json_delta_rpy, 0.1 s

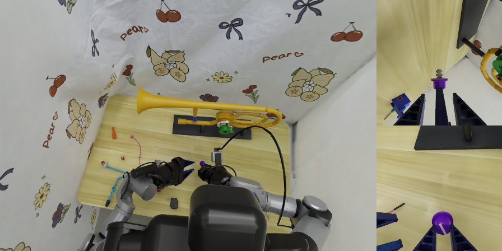R 357 -6 131, 61 38 -69, 23 -92 -31, 17. L 345 47 144, 49 -64 -59, 75 -3 66, 33. Camera 20 56 1292, 41 2 -91, 7 -100 1

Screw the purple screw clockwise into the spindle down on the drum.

{"right": {"grip": 0.00}, "left": {"position": {"x": -2.6, "y": 4.8, "z": 2.8}, "rotation": {"roll": -0.1, "pitch": 0.0, "yaw": -0.1}}}
